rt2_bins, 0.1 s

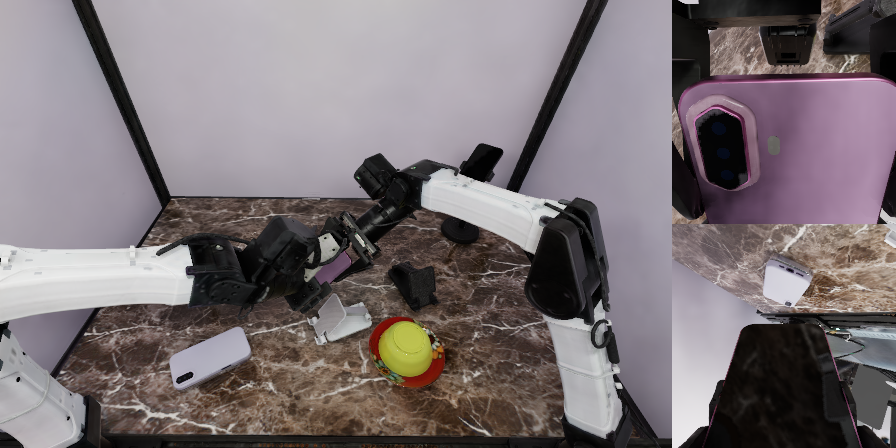R 280 17 197, -34 76 -55, -71 -59 -38, 72. L 268 44 180, 66 -38 -65, -71 -59 -38, 71. Camera -144 5 660, 76 0 -65, 0 -100 1

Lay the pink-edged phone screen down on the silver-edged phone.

0 128 128 128 128 128 128 0 128 128 128 128 128 128 174
